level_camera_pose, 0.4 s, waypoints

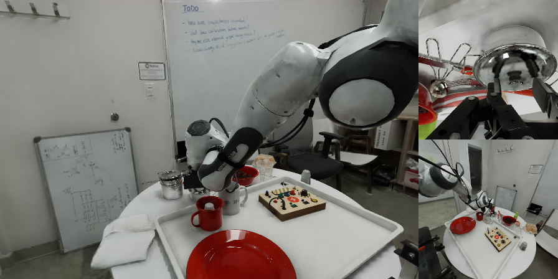R -55 386 780, -6 81 58, -100 -1 -9, 38. Camera 450, -1 25 97, 100 4 0
R486596445494581558400499491038

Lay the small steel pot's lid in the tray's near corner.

R487596445495581558400500491038
